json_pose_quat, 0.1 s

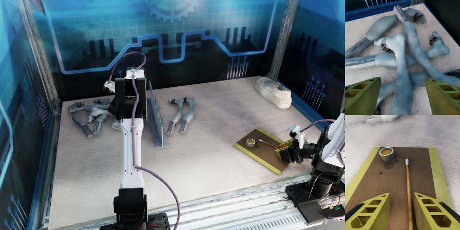R 199 -291 18, 70 54 -47, 59 -81 -5, 31. L 563 320 75, 35 63 -69, 90 -42 8, 62. Camera -428 303 751, 77 -20 -60, -24 -97 1
{"right": {"position": [0.199, -0.291, 0.018], "rotation": [0.179, -0.818, -0.254, -0.484], "gripper": 0.031}, "left": {"position": [0.563, 0.320, 0.075], "rotation": [0.179, -0.768, -0.507, -0.348], "gripper": 0.062}}

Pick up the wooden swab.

{"right": {"position": [0.205, -0.297, 0.012], "rotation": [0.155, -0.814, -0.263, -0.494], "gripper": 0.030}, "left": {"position": [0.569, 0.311, 0.049], "rotation": [0.172, -0.782, -0.495, -0.336], "gripper": 0.061}}
